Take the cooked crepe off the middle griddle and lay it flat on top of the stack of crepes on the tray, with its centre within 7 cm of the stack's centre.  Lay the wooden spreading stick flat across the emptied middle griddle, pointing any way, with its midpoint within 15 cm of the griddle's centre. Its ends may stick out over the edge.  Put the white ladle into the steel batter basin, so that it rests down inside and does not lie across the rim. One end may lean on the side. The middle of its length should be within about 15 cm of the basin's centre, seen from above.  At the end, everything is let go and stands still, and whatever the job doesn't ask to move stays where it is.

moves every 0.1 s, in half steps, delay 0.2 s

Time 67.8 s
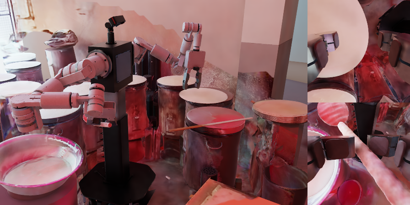C520 R421676625486570570599512507003e357604541 L573667781491600498412492454102e557625818

R409502472502484510500e491380516
R411498479505484509500e508364516
R409494478503484514500e523378517
R424490479502486512500e532400516
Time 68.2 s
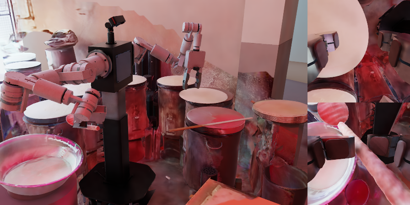C520 R402676621472567569596518521003e355581544 L573667781491600498412492454102e557625818

R433488480503486509500e539410518
R439488480503488508500e540420517
R446490481503488508500e542432516
R458490484502490506500e541446513
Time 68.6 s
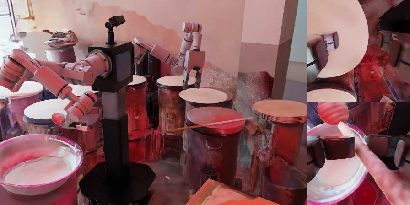C520 R388674617462564567592522532003e362561547 L573667781491600498412492454102e557625818

R466490489502492506500e534458511
R478492491501494504500e524472508
R485496495e513484506
R495498498e503492503
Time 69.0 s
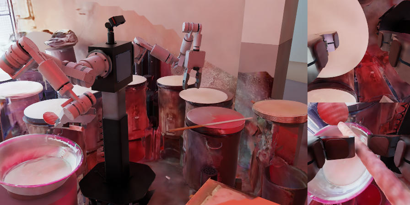C520 R381672614455561566589525538003e369552549 L573667781491600498412492454102e557625818

hold
hold
hold
hold
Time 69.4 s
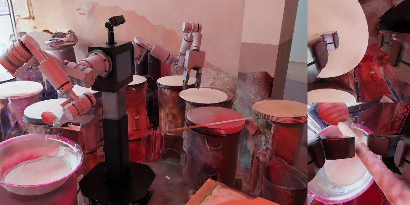C520 R381672614455561566589525538003e369552549 L573667781491600498412492454102e557625818

R493510498e495506498
R471534491500498500500e481528490
R445566488504494499500e465558481
R424596492507490495500e454588474
R406618500509486497500e452614473
R398632512511478496500e462634471
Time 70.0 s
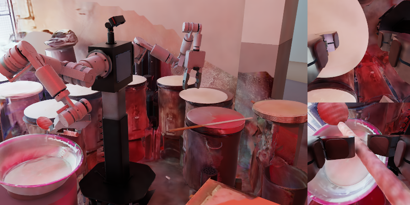C520 R369685611453560565587523543003e365563546 L573667781491600498412492454102e557625818

R398640523515470494500e476648475
R402640528518464491500e492652479
R412634528520460491500e510646488
R431622521517458489500e525636493
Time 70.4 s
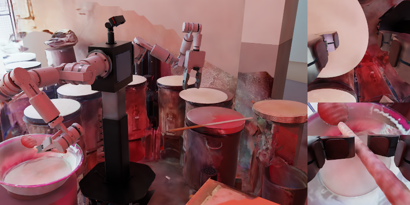C520 R347714614442556559577515562003e360590541 L573667781491600498412492454102e557625818

R451604516515460488500e531614497
R467578508512468491500e530584500
R484546504507480495500e522550501
R496518501503492497500e509518501
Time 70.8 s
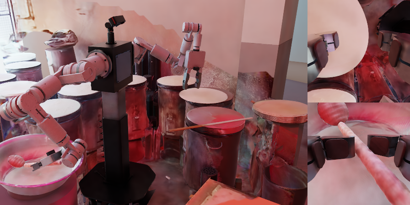C520 R334736616431555547557503582003e363612540 L573667781491600498412492454102e557625818

R501504502
hold
hold
hold
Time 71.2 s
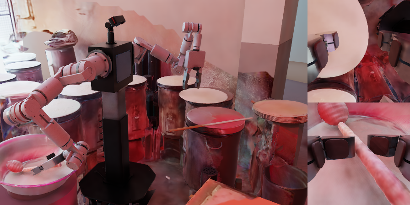C520 R334738617430555545554501584003e365616540 L573667781491600498412492454102e557625818

R503488497500500500540
R509476495500500500540
R512460491500500500540
R516450490500502500540
R516440490498502501540
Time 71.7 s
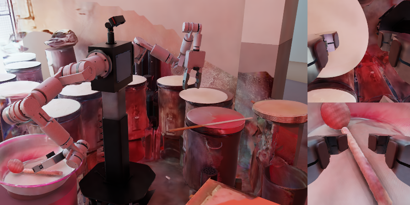C520 R335733616429555545554500584047e364613540 L573667781491600498412492454102e557625818

R514434491500500500533
R514426491500500500518
R513422489498500501507
R514426491
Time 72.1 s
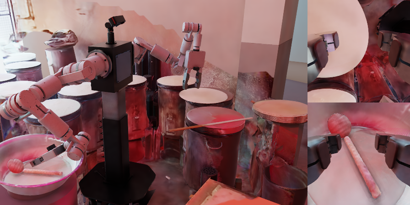C520 R338719614429554545555501584101e361604540 L573667781491600498412492454102e557625818

R514428491
R508460493
R503492497
hold
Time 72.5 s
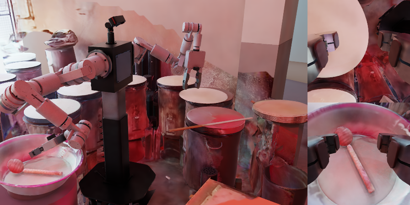C520 R340705613429555545554501584101e359596541 L573667781491600498412492454102e557625818

hold
L501502497e500502496
L504510494504502499500e499506485
L508520486508502497500e498510471
L511530479512504498500e494516455
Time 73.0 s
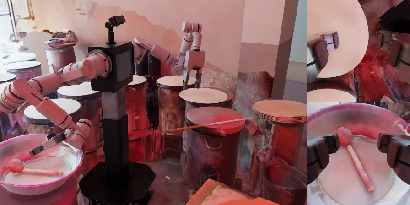C520 R340705613429555545554501584101e358595541 L574667780492600499411492454102e557625815

L513536472516506496500e491520441
L513538465519506493500e488524432
L513538461519508489500e482528423
L512534457520510486500e476528417
